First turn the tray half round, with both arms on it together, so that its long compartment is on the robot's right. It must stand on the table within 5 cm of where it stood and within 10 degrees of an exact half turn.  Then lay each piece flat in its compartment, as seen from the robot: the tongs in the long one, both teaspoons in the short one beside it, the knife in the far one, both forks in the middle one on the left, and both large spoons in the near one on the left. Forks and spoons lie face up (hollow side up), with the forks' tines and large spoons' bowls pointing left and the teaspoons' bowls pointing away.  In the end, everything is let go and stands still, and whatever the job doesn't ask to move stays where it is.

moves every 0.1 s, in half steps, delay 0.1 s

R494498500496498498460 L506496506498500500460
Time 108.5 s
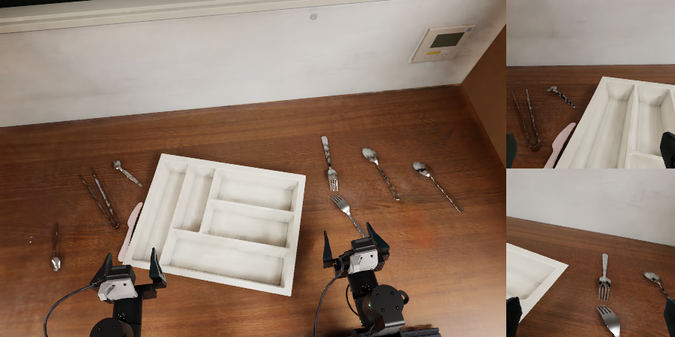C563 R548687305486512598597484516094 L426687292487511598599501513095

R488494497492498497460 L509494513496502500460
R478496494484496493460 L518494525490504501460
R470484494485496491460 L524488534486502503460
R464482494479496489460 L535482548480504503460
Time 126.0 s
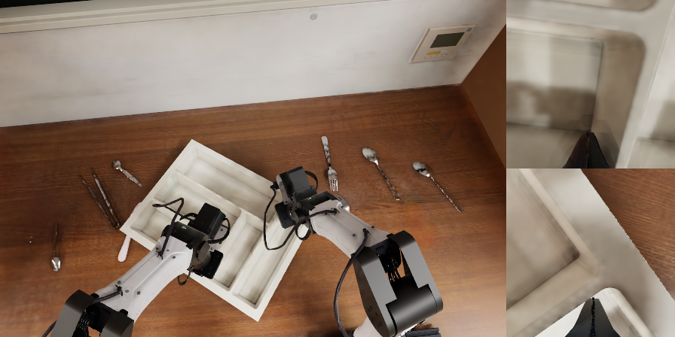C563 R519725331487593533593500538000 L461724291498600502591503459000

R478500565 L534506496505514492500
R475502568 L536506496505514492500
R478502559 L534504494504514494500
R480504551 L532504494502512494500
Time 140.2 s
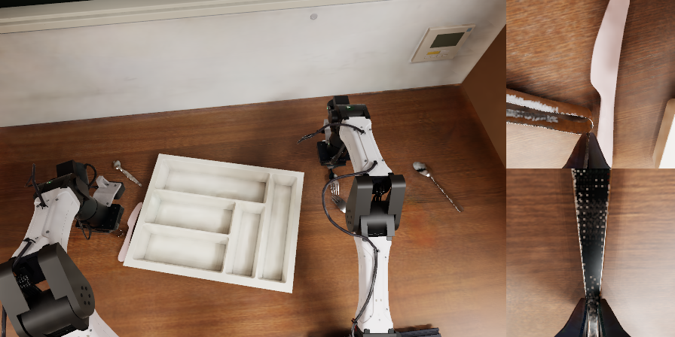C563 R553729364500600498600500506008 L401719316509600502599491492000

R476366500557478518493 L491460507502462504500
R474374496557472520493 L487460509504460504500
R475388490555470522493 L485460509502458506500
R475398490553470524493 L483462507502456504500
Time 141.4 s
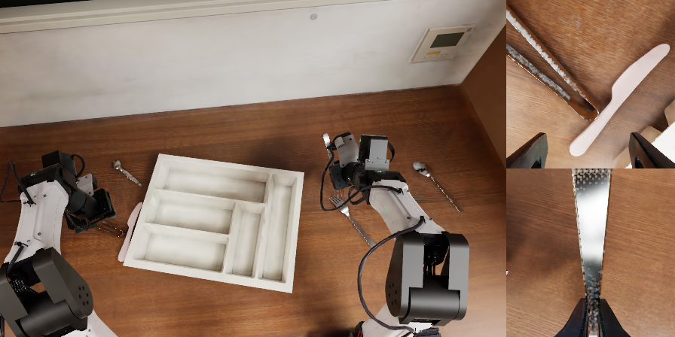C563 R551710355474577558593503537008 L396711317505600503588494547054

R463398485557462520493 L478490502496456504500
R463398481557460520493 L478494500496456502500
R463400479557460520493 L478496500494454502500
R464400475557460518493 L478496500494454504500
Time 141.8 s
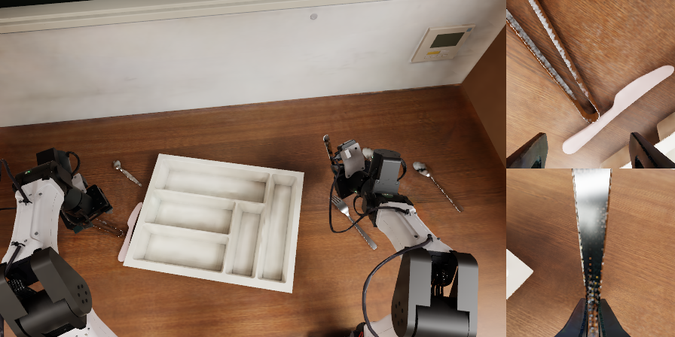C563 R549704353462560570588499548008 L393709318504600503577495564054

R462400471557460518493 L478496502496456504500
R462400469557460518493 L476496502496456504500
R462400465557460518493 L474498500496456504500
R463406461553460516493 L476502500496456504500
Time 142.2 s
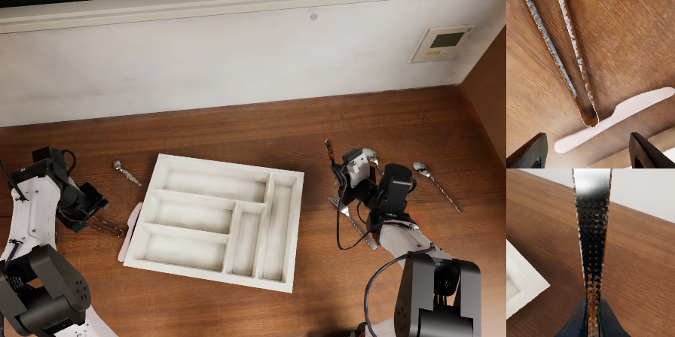C563 R547698350450538578582491557008 L391709319503600502562497578054

R465414461545462515493 L480504499494460504500
R468426466535466512493 L482504499494466502500
R472438470527470512493 L486506499496472502500
R476450472521474509493 L488506497496476504500
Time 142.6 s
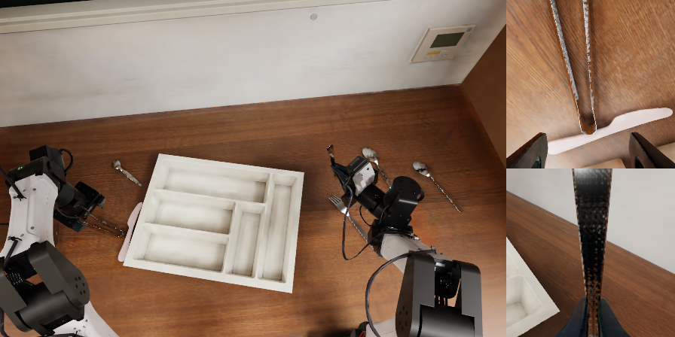C563 R545690347439518578575481563008 L389710319502600500548499588054

R478456472519476509493 L490506497498480504500
R480454475520478507493 L490508497496482504500
R482456477520478507493 L492510495496482502500
R483458479518480507493 L492512497496484502500
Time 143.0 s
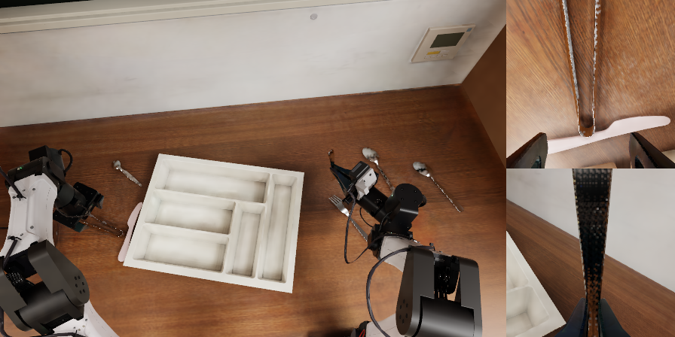C563 R544687344434508575572477566008 L388710319502600499540500592054

R485466481512482505493 L492508497496488502500
R485470485508484503493 L492506497498492502500
R487468489508486501493 L492504497498494504500
R489468489510488501493 L492502497498494504500
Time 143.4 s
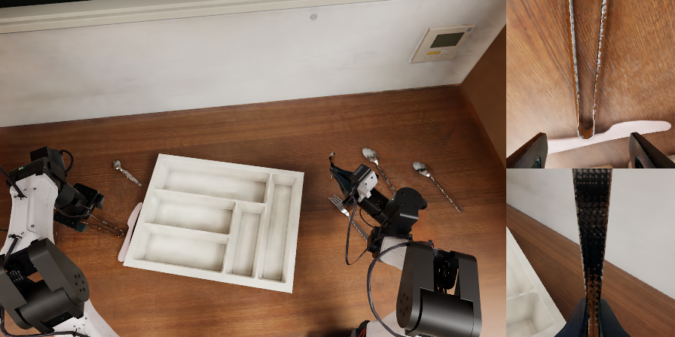C563 R543686343432505573571478567008 L388711318503600498536500593054

R489466491510488501493 L492502497
R491468491510488501493 L494502500
R492470493508490499493 L496502500
R494472498508494499493
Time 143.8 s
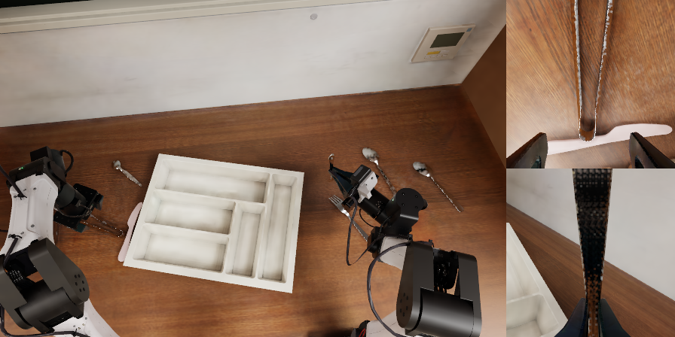C563 R542685342430504571569478569008 L387712318501600498534502594054

R498474500508496499493
R500476504508500499493
R502480504506500498493
R502486504
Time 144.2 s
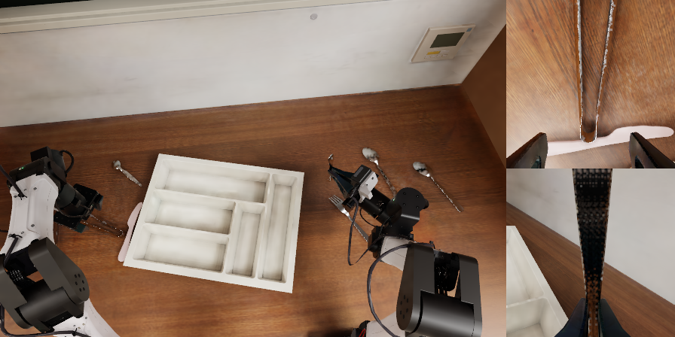C563 R541683341428503569567477571008 L387712318501600497534502594054

R502492504
hold
hold
hold
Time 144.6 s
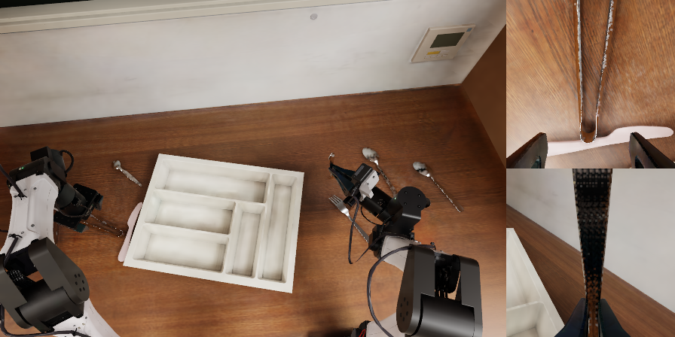C563 R541681342428502569567475570008 L387712318501600497534502594054

L502520498502506500500
L504542494502510500500
L509566485498512498500
L516572473492514495500
L516566475492512495500
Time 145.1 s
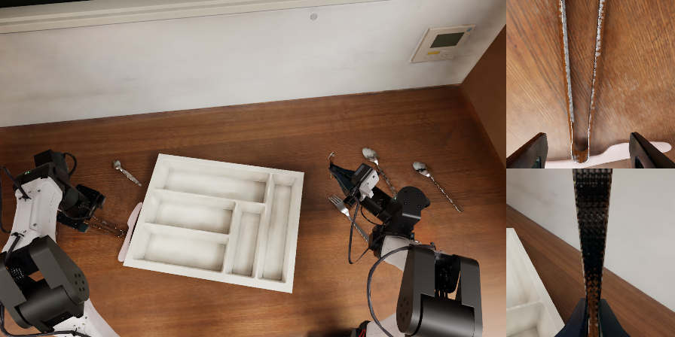C563 R541682342428502569567475570008 L386717320499600502536499593054

L516560477490510493500
L516554477490508493500
L513548479492508495500
L513540479494506496500
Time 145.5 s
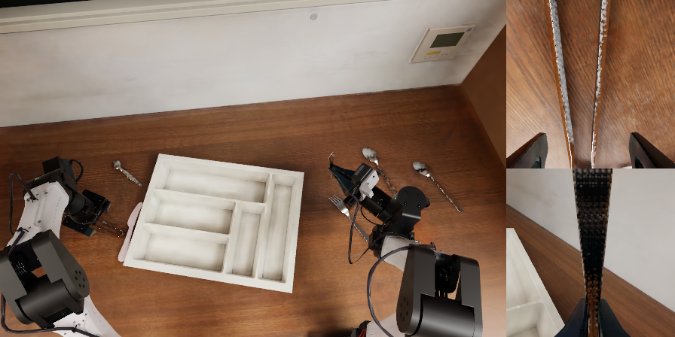C563 R541682342428502569567475570008 L386724320499600501538499592054

L513536479494506496500
L513534479492506495500
L513532479492506495500
L513532481492504495500
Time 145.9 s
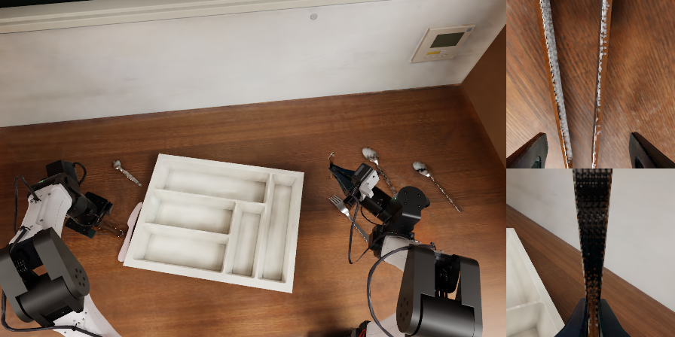C563 R541682342428502569567475570008 L386728320499600501539499592054

L511532483492504495500
L511528483492504495495
L511522483494504496495
L511514485496504496494
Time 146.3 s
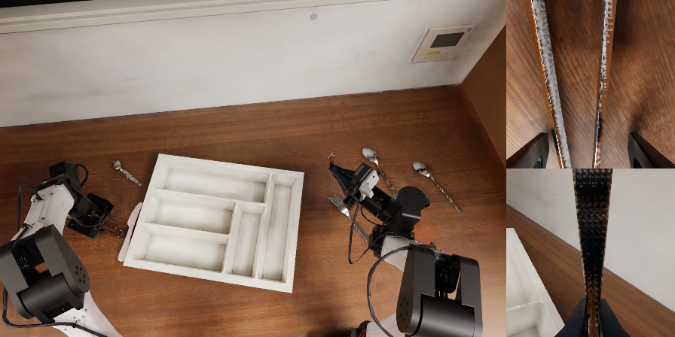C563 R541682342428502569567475570008 L386730320500600500539500592052

L511512485496504496494
L511512483494504496494
L511512483494504496494
L511512485496504496494
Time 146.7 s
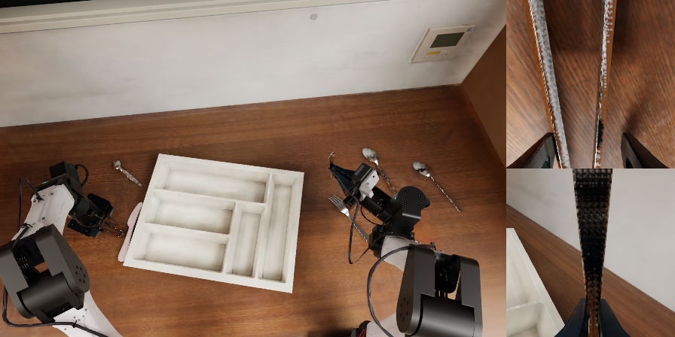C563 R541682342428502569567475570008 L386730320499600500539500592043

L511512485496504496494
L513512487496502496494
L513510489496502496494
L513510491496502496494
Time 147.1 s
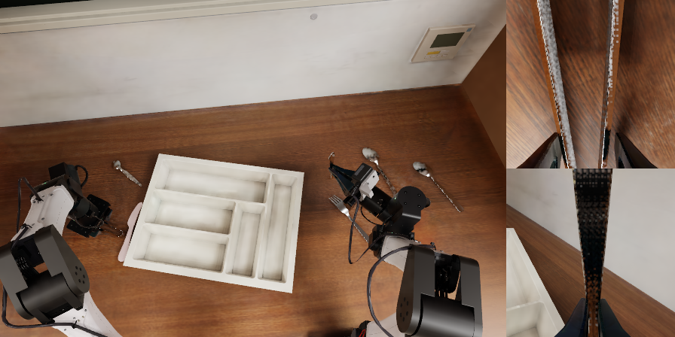C563 R541682342428502569567475570008 L386730319499600500540501592035

L513510491496500496494
L513510493498500496494
L513510493498500496494
L513510493496500496494
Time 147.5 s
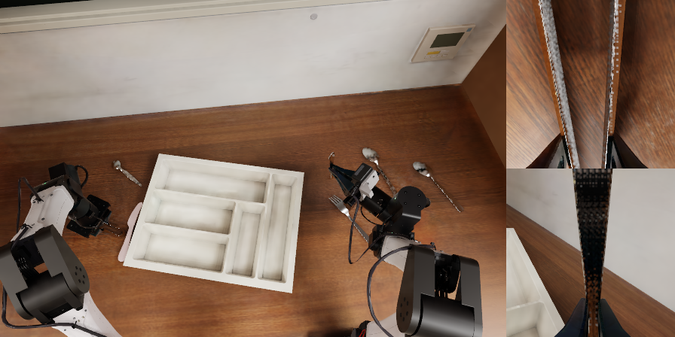C563 R541682342428502569567475570008 L386730319499600499540501592028

L513510493496500496495
L512510495498500496494
L513510493498500496495
L513510493496500494494
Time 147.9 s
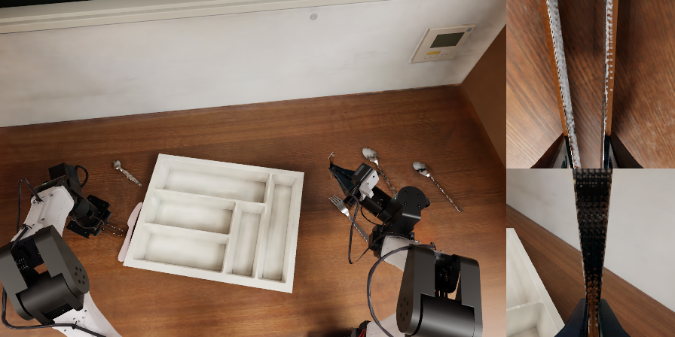C563 R541682342428502569567475570008 L386730318498600499540501592025

L512510495496500494495
L512510495498500494495
L512510497498500494507
L512510495496500494500
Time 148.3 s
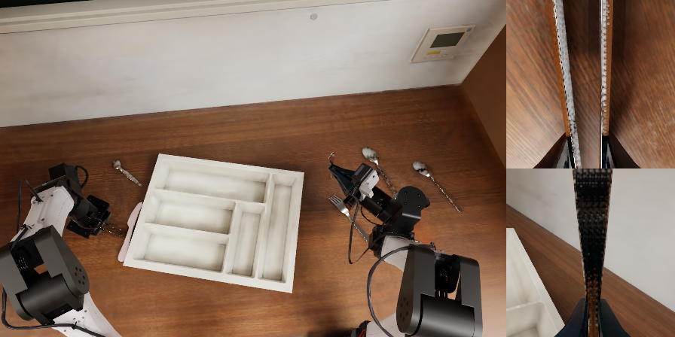C563 R541682342428502569567475570008 L386730318498600499540501592023

L512510495496500494500
L512510497
L510510499
L508510499
L508510499
L508510499
L508510499
L508510499
L508510499
L508510499
L510510499
L510510499
L506490506498500496490
L499472514
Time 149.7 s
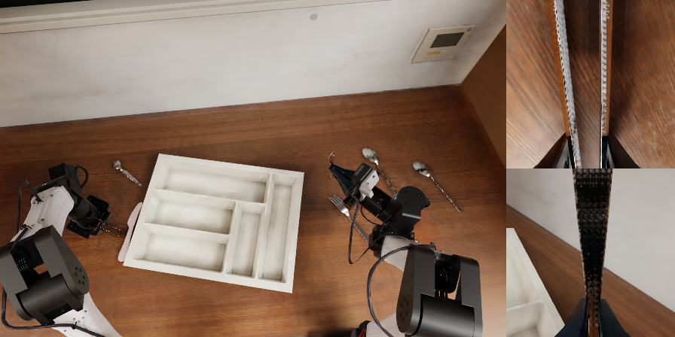C563 R541682342428502569567475570008 L386730318499600499540501592021

L497426516500500498481
L488378523506500502483
L484360533513502509486
L481358541521504513486
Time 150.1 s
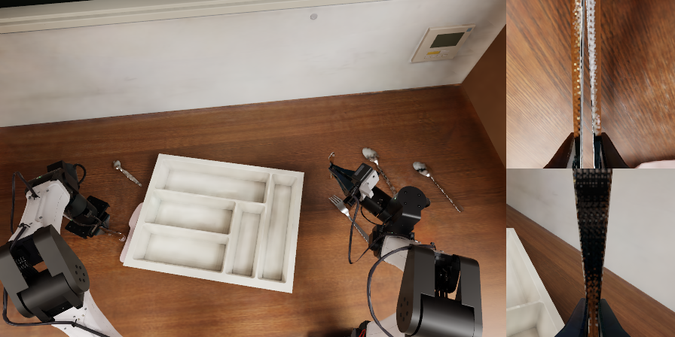C563 R541682342428502569567475570008 L389725315507599490540506591015

L504372530521510515486
L526378526521518515490
L549392523521522515490
L559406520521524515490
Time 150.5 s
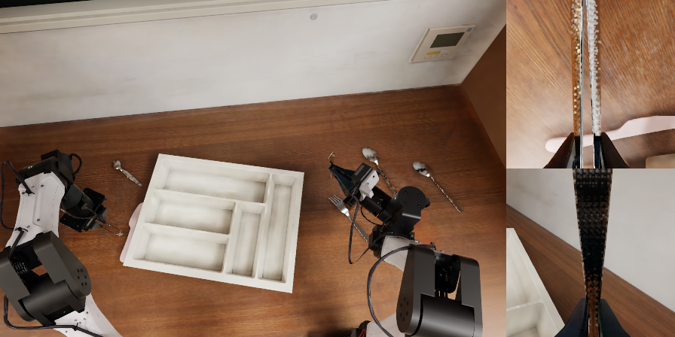C563 R541682342428502569567475570008 L393714316507599490545506589015

L566422509519524513490
L568438501515524511490
L568444501513526509490
L568446505515526509490
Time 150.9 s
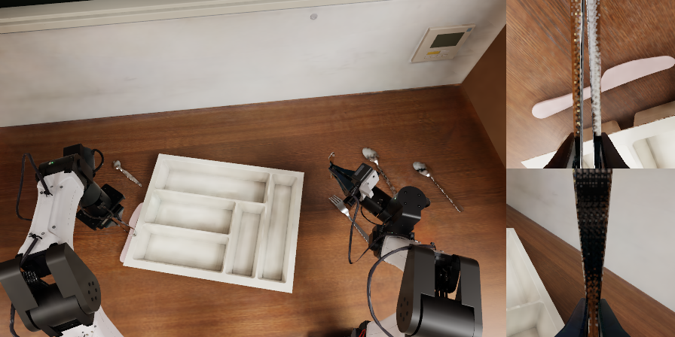C563 R541682342428502569567475570008 L406709315505599491556504583015

L570448505517526509490
L570448505517526509490
L570448507517526509490
L570450507519528509490
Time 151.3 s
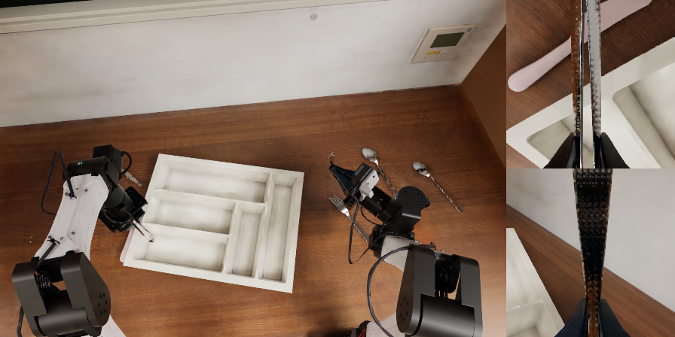C563 R541682342428502569567475570008 L419708313504599490568505573015

L570452507520528507490
L570452505520528507490
L570454507520528505490
L572456507518528505490
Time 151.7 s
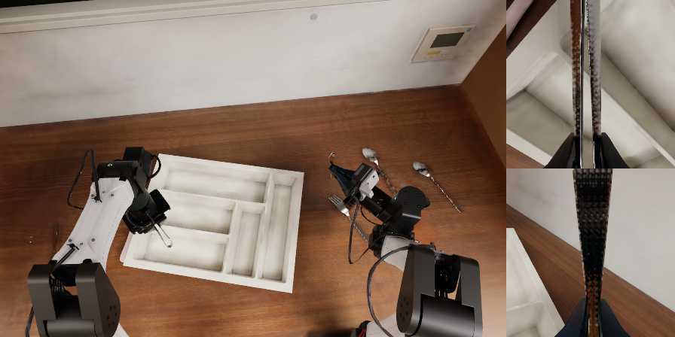C563 R541682342428502569567475570008 L433708312503599490579504562015

L572456507518528505490
L572456507520528503490
L572456505520528503490
L572458507520528503490
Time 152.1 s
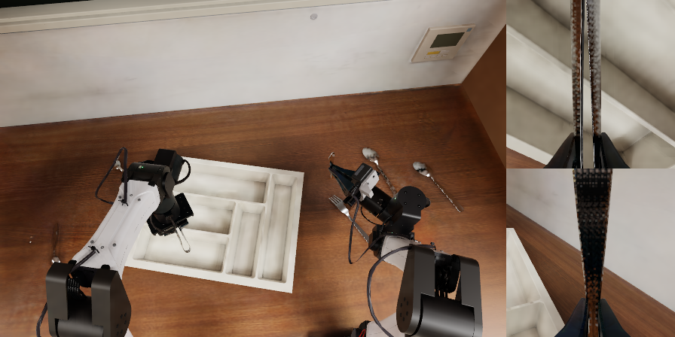C563 R541682342428502569567475570008 L446708310501599490587504548015

L574456507520528501490
L576458509520528501490
L575458513520528501490
L579460517520528499490
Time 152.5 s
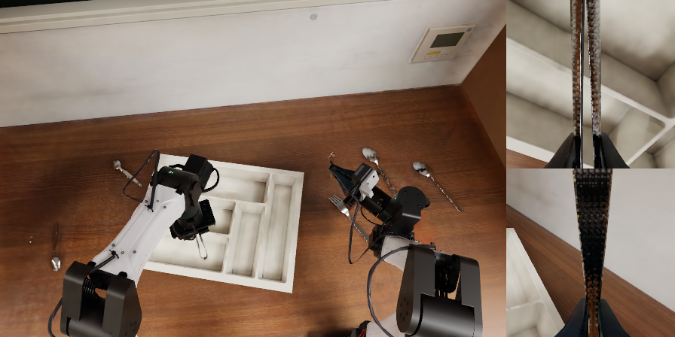C563 R541682342428502569567475570008 L459708307500599490594504534015

L581462522520528499490
L583466524518528499490
L583470522516526499490
L583468522516526499490
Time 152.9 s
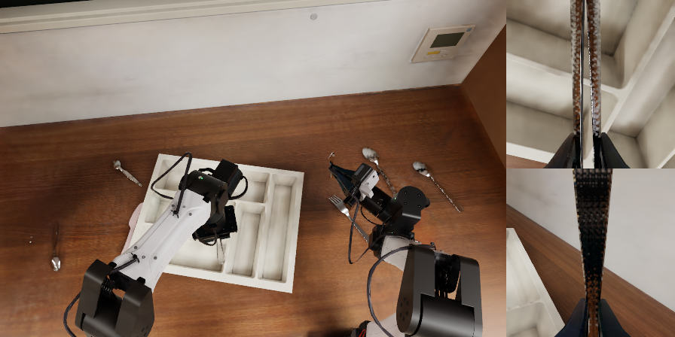C563 R541682342428502569567475570008 L473708305499600491598503519015

L585468520518526497490
L585468518516526497490
L585470516516524497490
L585472516516524497490
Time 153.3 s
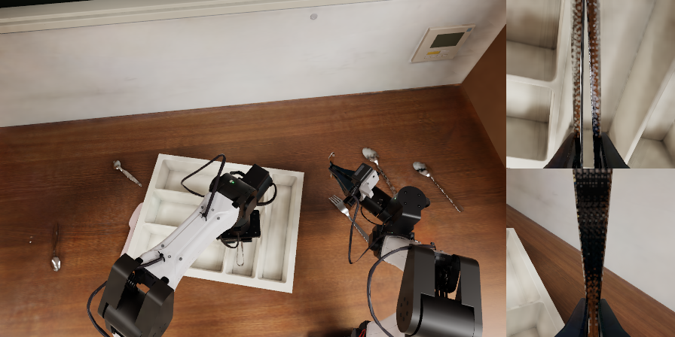C563 R541682342428502569567475570008 L486709304499600493600502505015

L585474514514522497490
L587474514514522497490
L585484516514522497490
L581492514514522497490
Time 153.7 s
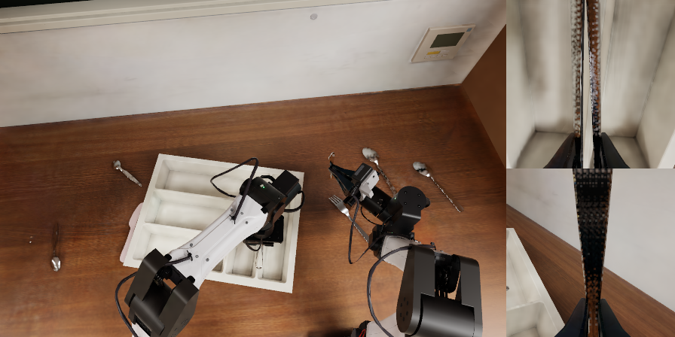C563 R541682342428502569567475570008 L499711303498600493600501492015

L553508514514514497490
L527518516514508497490
L511526519514502495490
L499532514510502501490
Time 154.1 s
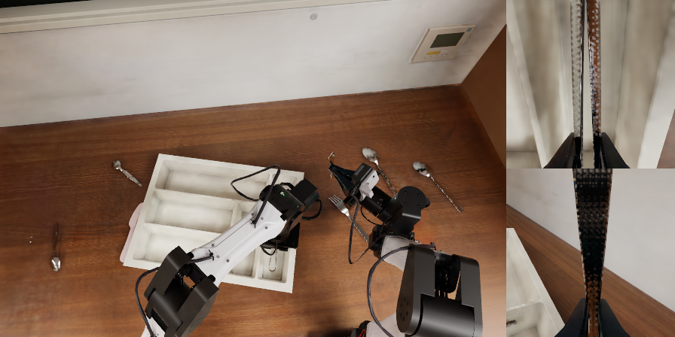C563 R541682342428502569567475570008 L507717302499600494599500485015

L499526514510502501490
L503508516510502501490
L501504516510502501490
L505502518512502499490
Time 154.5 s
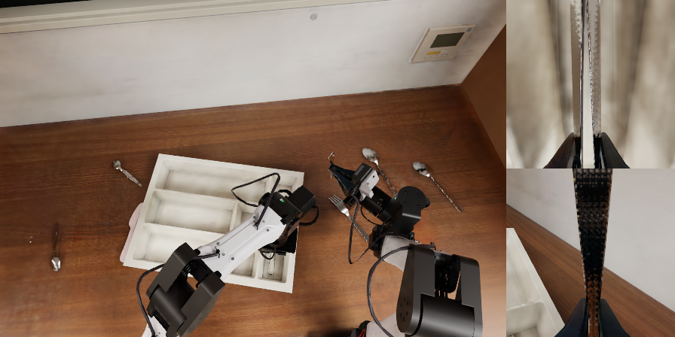C563 R541682342428502569567475570008 L507724302498600494599501485015

L505504518512502499490
L503502518510502501490
L503500518510502501490
L506498522510500501490
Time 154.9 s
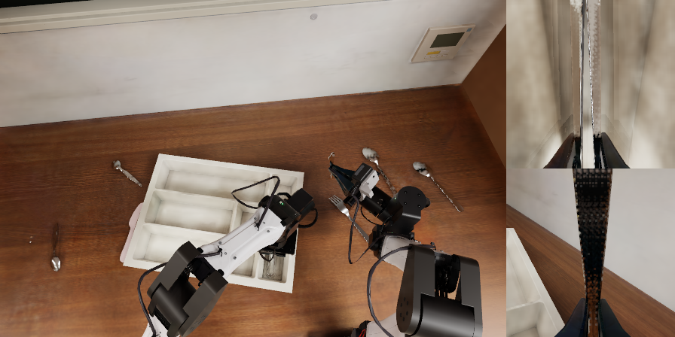C563 R541682342428502569567475570008 L506728302499600494599500485015

L508498523512500499490
L508498525512500499490
L505496520510500501490
L501494516508500503490
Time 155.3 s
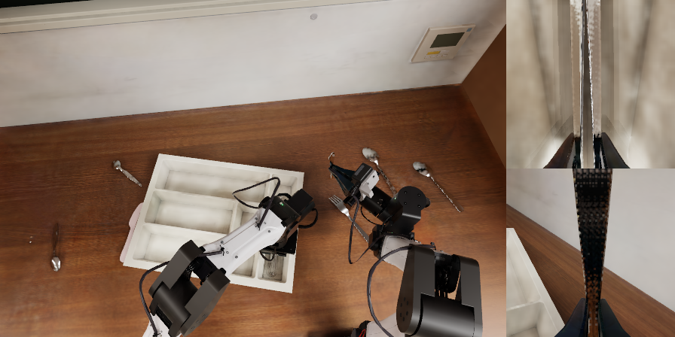C563 R541682342428502569567475570008 L507729302500600495599499485015

L501492516508500503490
L501492518508500503490
L501492518508500503525
L501492518508500503525
L501492516508500503517
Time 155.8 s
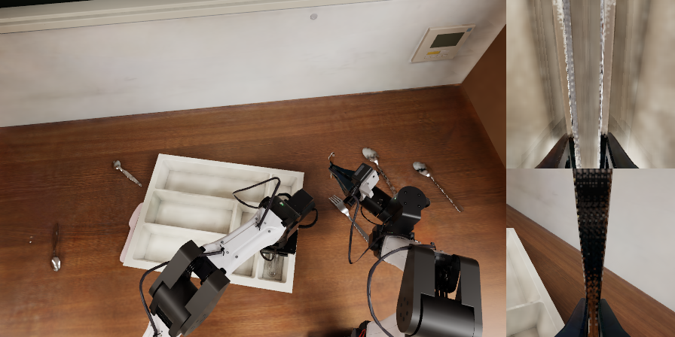C563 R541682342428502569567475570008 L508729303500600496599499484030

L499494516508500503500
L499494514508500503500
L501494512
L503494508
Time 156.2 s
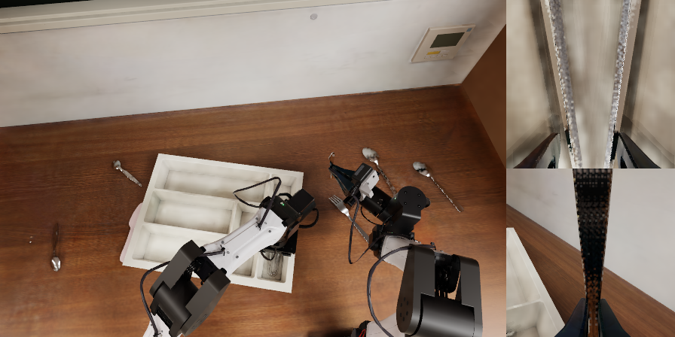C563 R541682342428502569567475570008 L507729303499600497599501484038

L503494508
L502494506
L502494506
L502494504
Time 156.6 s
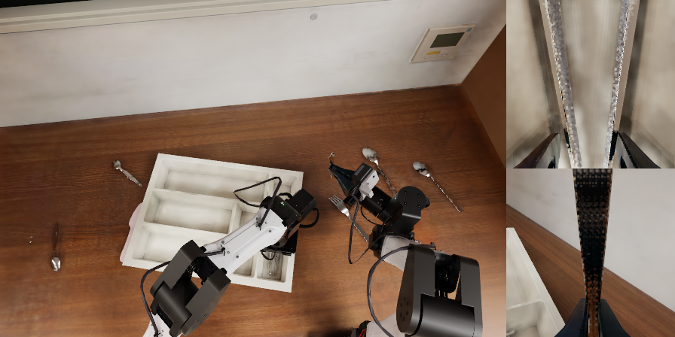C563 R541682342428502569567475570008 L507729304498600498599501484038

L504494504
L504494502
L504494502
L502496498
